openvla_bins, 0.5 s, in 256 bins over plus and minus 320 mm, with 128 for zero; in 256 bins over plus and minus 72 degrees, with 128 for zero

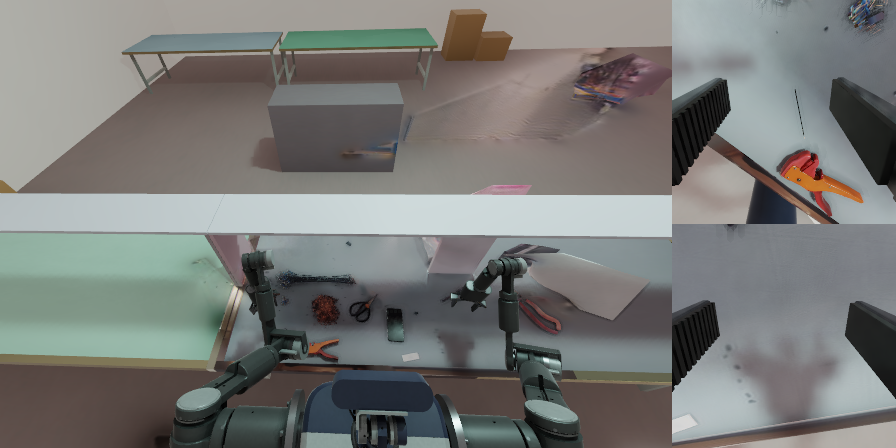R 547 362 1163, 3 64 77, 97 18 -18, 75. L -291 370 1156, 6 72 69, 71 -51 48, 64. Camera 1238, -3 -67 -74

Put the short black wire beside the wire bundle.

147 101 141 145 165 162 254 153 156 140 122 124 107 154
